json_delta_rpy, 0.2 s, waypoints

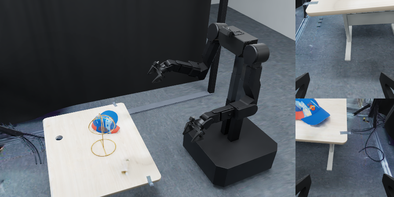R 608 -286 194, 84 -12 -52, -5 -99 15, 99. L 603 275 61, 83 10 -54, 2 -99 -15, 99. Base. Camera 1400 1434 1302, -33 -75 -56, -91 41 0

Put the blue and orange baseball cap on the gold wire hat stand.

{"base": {"forward": 9.1, "left": -3.7, "turn_left": 1.1}}
